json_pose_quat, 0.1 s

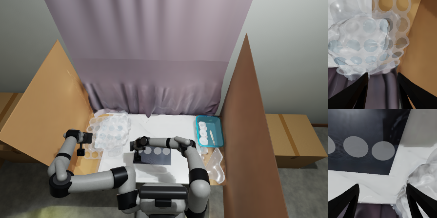R 394 181 135, 27 5 -96, -12 99 2, 65. L 376 497 308, 34 8 -94, -2 100 8, 40. Camera -103 13 1387, 56 -2 -83, 0 -100 2
{"right": {"position": [0.394, 0.181, 0.135], "rotation": [0.136, -0.061, 0.989, 0.016], "gripper": 0.065}, "left": {"position": [0.376, 0.497, 0.308], "rotation": [0.175, -0.004, 0.984, 0.042], "gripper": 0.040}}

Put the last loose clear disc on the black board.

{"right": {"position": [0.388, 0.170, 0.189], "rotation": [0.127, 0.005, 0.992, -0.002], "gripper": 0.066}}
